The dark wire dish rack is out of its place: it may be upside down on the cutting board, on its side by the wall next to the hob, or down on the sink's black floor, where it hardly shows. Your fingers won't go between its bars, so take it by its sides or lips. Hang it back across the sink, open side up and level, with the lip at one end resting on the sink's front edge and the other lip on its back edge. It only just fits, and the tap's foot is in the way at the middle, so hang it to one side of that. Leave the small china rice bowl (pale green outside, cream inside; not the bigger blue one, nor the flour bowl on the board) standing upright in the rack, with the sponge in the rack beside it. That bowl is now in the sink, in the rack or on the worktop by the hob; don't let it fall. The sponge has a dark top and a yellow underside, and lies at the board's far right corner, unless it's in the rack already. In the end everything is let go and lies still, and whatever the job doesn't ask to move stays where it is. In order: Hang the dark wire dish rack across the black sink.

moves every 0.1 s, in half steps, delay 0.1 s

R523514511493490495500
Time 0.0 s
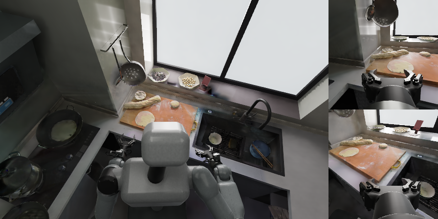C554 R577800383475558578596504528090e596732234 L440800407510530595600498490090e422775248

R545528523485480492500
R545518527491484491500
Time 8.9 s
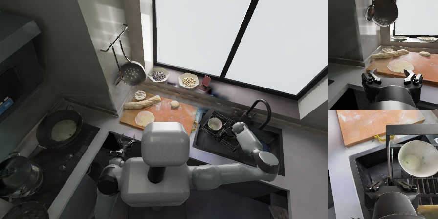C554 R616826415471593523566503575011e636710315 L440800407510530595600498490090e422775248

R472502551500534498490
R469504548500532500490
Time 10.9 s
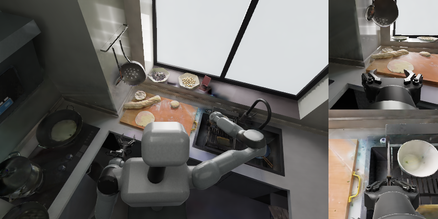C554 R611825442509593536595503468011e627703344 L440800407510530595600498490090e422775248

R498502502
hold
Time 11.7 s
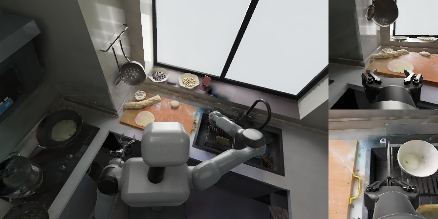C554 R611825442510593536594503467011e626703345 L440800407510530595600498490090e422775248

R495558493
R496554489
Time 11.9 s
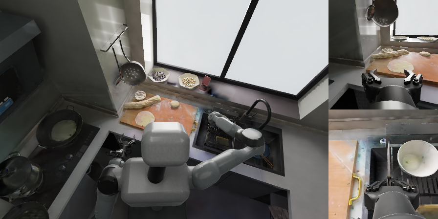C554 R610828443510592537594503467011e626703346 L440800407510530595600498490090e422775248

R502558488
R502558498
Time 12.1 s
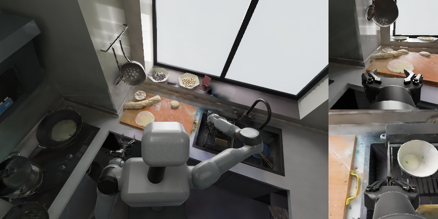C554 R610834442510593536594503467011e625705348 L440800407510530595600498490090e422775248

R501560494
R501546492
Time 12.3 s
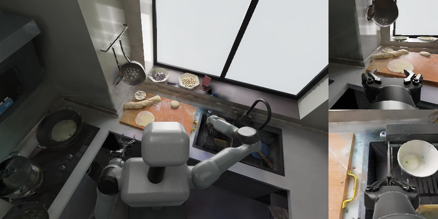C554 R610839442510593536594503467011e623707351 L440800407510530595600498490090e422775248

R503536494
R503532496
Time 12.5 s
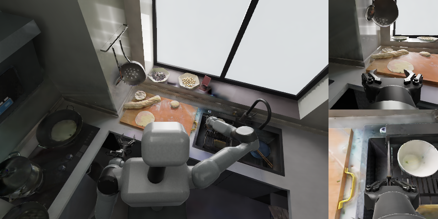C554 R610843442510593536594503467011e622708353 L440800407510530595600498490090e422775248

R503530496
R501524494
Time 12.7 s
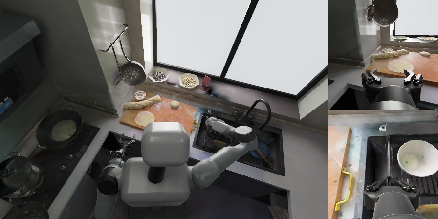C554 R610846442510593536595503467011e621710354 L440800407510530595600498490090e422775248

R503520496
R503518496
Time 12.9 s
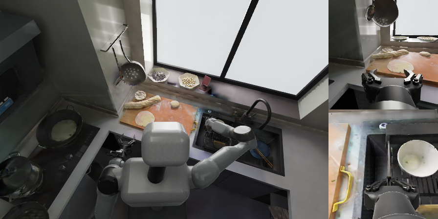C554 R610848442510593536595502467011e621710355 L440800407510530595600498490090e422775248

R503516496
R501516496
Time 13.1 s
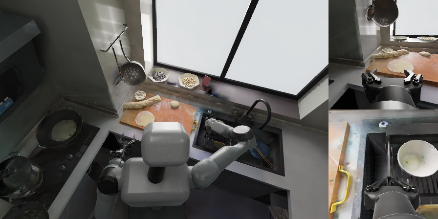C554 R610849442510593536595502467011e620711356 L440800407510530595600498490090e422775248

R500516498
R502510498
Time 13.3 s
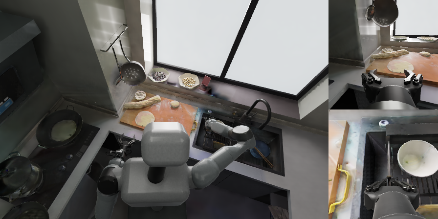C554 R610850442510593536595502467011e620712356 L440800407510530595600498490090e422775248

R502504498
hold
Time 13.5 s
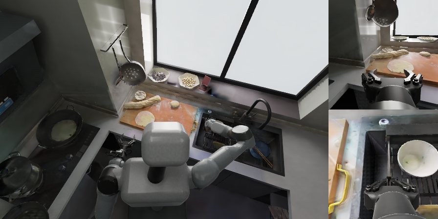C554 R610851442510593536595502467011e620712356 L440800407510530595600498490090e422775248

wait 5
R502502498500500500526
R502502498500500500526
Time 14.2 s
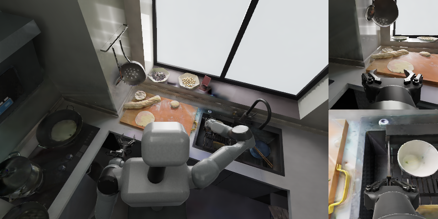C554 R610851442510593536594502467012e620712356 L440800407510530595600498490090e422775248

R501502496498500500521
R497502495498500500507
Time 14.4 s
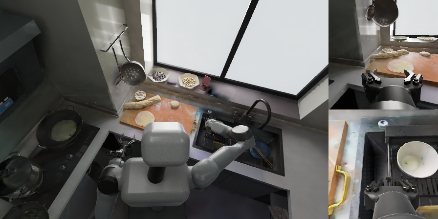C554 R611851442510593536594502467032e620712356 L440800407510530595600498490090e422775248

R497502495
R496502497
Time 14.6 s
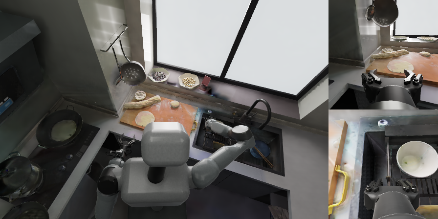C554 R611851442511593536594502467035e620712356 L440800407510530595600498490090e422775248

hold
R494470487
R491440476
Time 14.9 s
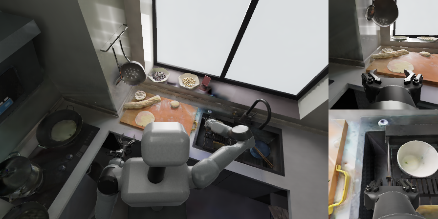C554 R610850441511593535594502467035e620711356 L440800407510530595600498490090e422775248

R490416472
R490408468
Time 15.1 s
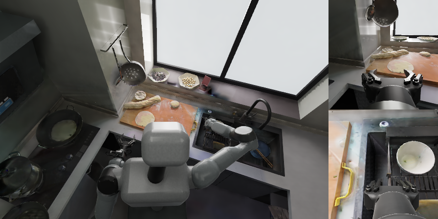C554 R609844438511593535595501467035e623708352 L440800407510530595600498490090e422775248

R487406468
R484406469
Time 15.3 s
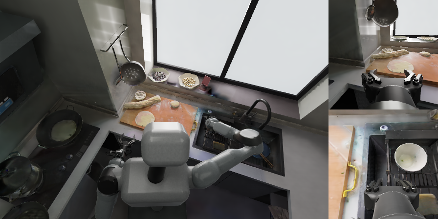C554 R608835435511593535595501467035e626705345 L440800407510530595600498490090e422775248

R484414469
R484420471
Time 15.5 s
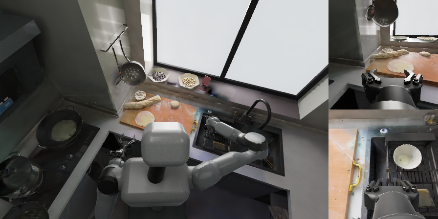C554 R606827431511593534595501467035e629704338 L440800407510530595600498490090e422775248

R488450486
R494478499
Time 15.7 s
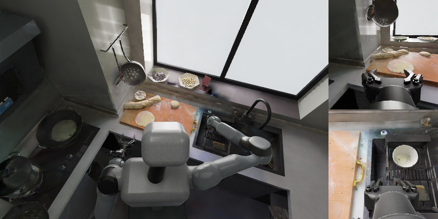C554 R605820428511593535595501467035e631704333 L440800407510530595600498490090e422775248

R502496500
hold
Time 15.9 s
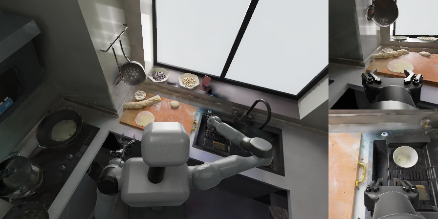C554 R604819428511593535594502467035e632704332 L440800407510530595600498490090e422775248

hold
hold
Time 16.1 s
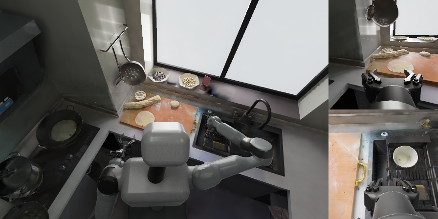C554 R604819428511593535594502467035e632704332 L440800407510530595600498490090e422775248

hold
hold
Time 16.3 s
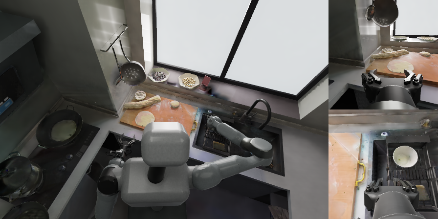C554 R605819428511593535594502467035e632704332 L440800407510530595600498490090e422775248

hold
hold
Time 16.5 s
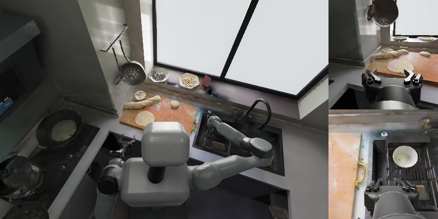C554 R605819428511593535594502467035e632704331 L440800407510530595600498490090e422775248

hold
hold
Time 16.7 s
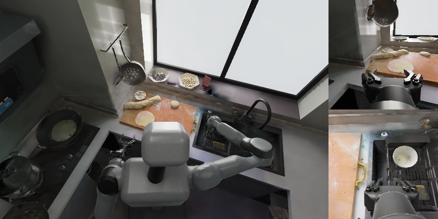C554 R605819428511593536594502467035e632704331 L440800407510530595600498490090e422775248

hold
hold
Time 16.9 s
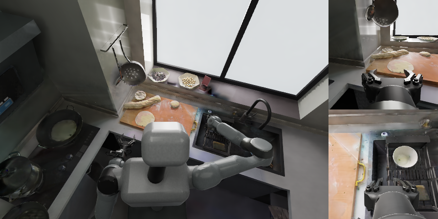C554 R605819428511593536594502467035e632704331 L440800407510530595600498490090e422775248

hold
hold
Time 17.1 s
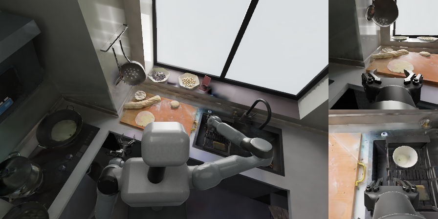C554 R605819428511593536594502467035e632704331 L440800407510530595600498490090e422775248

done
